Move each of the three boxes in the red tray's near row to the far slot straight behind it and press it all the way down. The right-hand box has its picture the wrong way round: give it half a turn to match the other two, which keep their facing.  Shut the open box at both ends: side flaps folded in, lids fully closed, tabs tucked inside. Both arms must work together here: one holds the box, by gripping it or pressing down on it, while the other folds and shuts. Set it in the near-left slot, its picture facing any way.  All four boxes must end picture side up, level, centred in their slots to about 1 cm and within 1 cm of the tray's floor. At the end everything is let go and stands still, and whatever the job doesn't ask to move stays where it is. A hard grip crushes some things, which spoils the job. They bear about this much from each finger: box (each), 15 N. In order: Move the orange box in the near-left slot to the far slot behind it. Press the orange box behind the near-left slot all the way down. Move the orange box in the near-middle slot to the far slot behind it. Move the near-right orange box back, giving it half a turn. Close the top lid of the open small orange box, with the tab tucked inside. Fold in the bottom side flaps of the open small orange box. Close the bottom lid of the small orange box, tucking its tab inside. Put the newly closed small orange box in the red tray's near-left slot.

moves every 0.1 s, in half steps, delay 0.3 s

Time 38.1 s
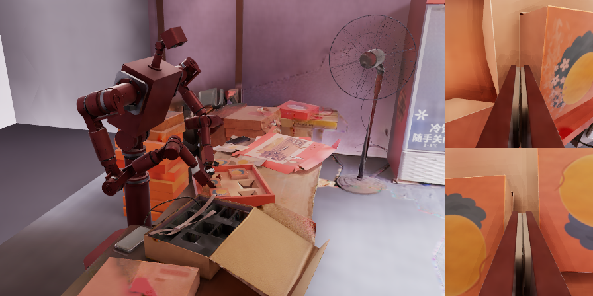C519 R492694663556581517517509402000e391675649 L486696687510585448514447416000e493656793

R499502504 L499500496
R499500504 L499500496
hold
Le512490498
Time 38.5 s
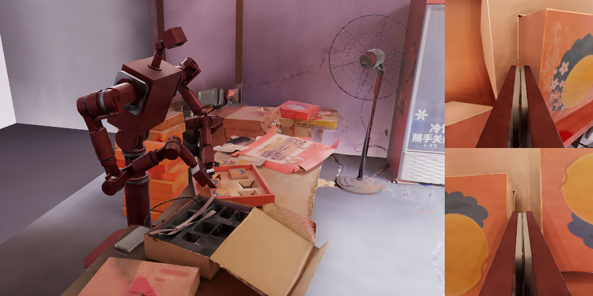C519 R492694663556581517517508402000e391675649 L486696687510585448514447416000e493655792

R499500503 L501500497e512490498
R499500504
hold
hold
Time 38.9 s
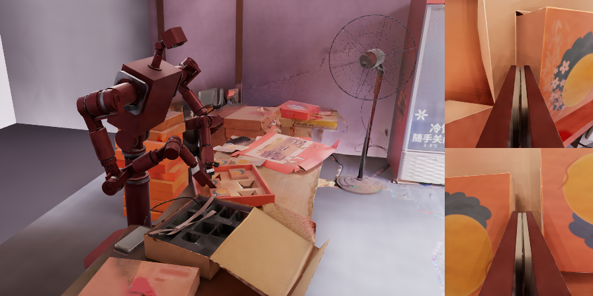C519 R492695663556581516517508402000e391675649 L486696686510585448514447416000e493654792

L499500498
R499500503 L501500496
hold
R500500500 L500500500
hold
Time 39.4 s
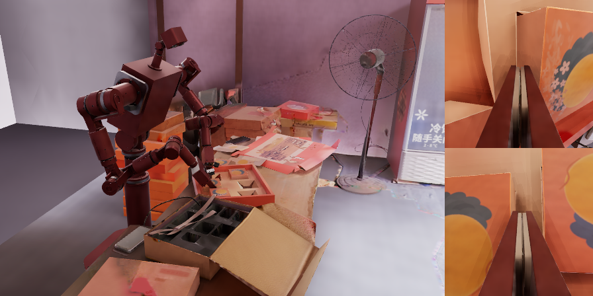C519 R492695664556581516517508402000e391675650 L486696686510585448514447416000e494654792

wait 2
R501480502 L499480498
R501462502 L501462497
R503454501 L504454499
R503456501 L504456499
R514470503 L515470499
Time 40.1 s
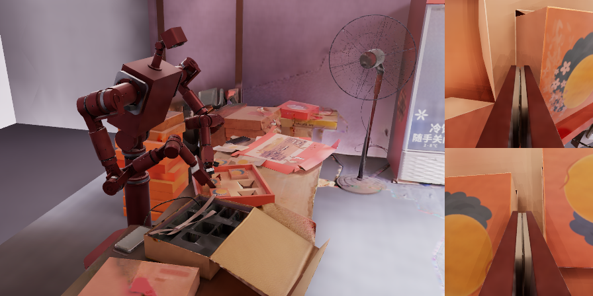C519 R492693664556581516517508402000e393675650 L486694687509585449514448416000e495653791

R524484506501500497500 L524484502499500498500
R526490508e522498486 L527490505
R523492505e521498482 L525492504501500497500
R525496504501500497500 L524494502e520482503
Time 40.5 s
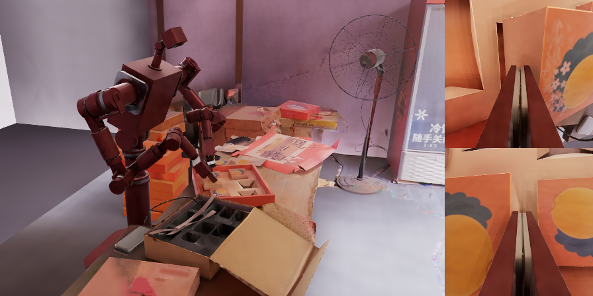C519 R494685664556581516517508402000e399673650 L488687687510585449514448416000e497650789

R525500506 L527498503501500496500e522484507
R528500507501500497500 L531498504
R528498507 L529498503
R525500506501498497500e516498486 L527500503
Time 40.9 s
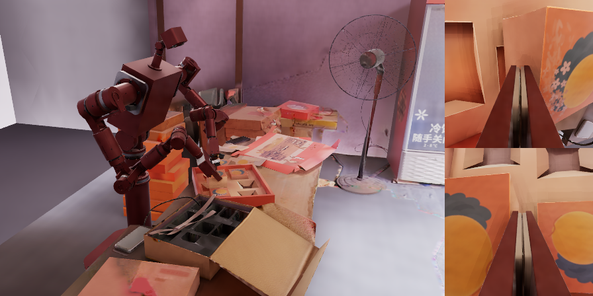C519 R499684665558580517517508402000e403673648 L493686688511585449513448416000e500648790

R525500506e515498482 L527500503499500498500
R527500505501500497500 L529498503
R528500507 L529498503501500496500
R528500507503500497500 L529500504
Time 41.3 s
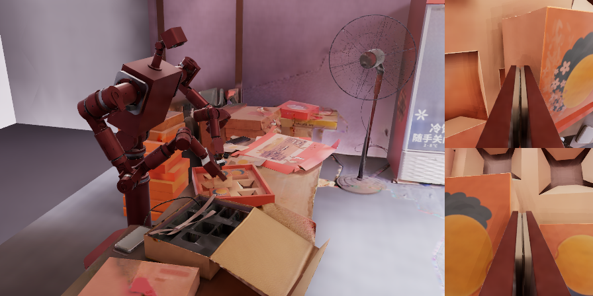C519 R505684666559579517517509402000e406672648 L499686689512585449513448416000e503647792

R525500506 L527500503
R525500506e517496488 L527498503499500498500
R528498507501500497500e520494484 L529498503
R528498507 L529500503501500497500
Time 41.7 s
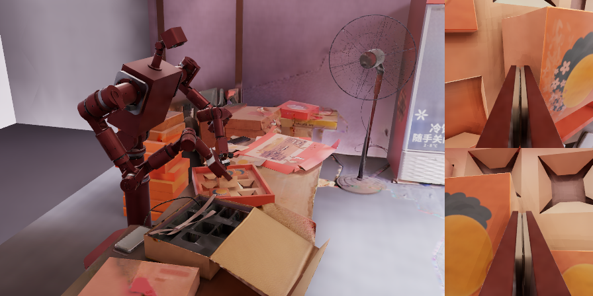C519 R511684667560578518517510402000e410671647 L505686690514585450512448415000e505645794

R528500507501500497500 L529500503
R528500507 L529498504499500496500
R519500506 L520498503
R519500506501498497500 L520498501
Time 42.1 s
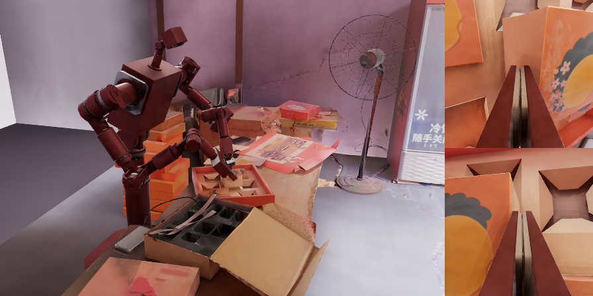C519 R516685668561577518517510402000e413670645 L511686691515585450511449415000e507644795

R523500505 L524498502501500497500
R523498505501500497500 L524498502
R521498505 L522498503
R519500506 L520498501
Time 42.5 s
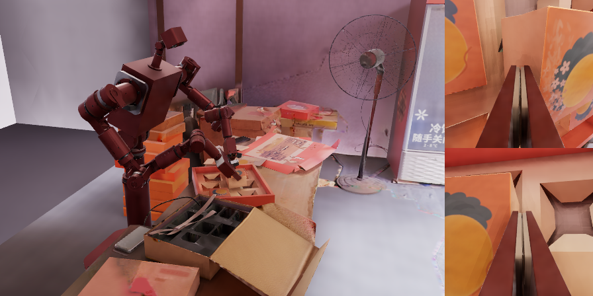C519 R521685668562576519518510402000e416669646 L515686692517585450510448415000e508643797

R517500505501500497500 L520498501499500498500
R514500503 L515498501
R512500504 L513498502
R512500504 L513500500
